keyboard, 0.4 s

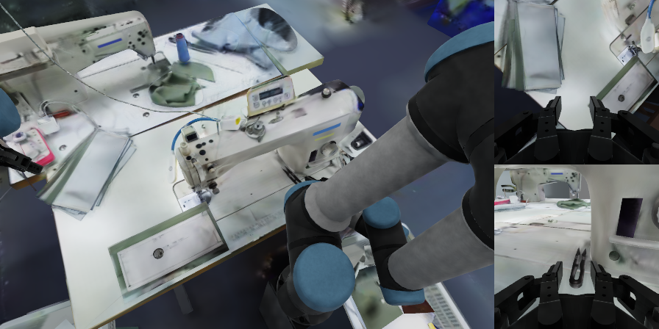R 182 784 419, -68 27 68, 71 1 70, 38. L -477 519 323, 25 95 16, 94 -20 -28, 38. Camera 810, 0 85 53, 100 0 0

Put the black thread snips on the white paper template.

R> a1 f3 w1 x1 L> x1
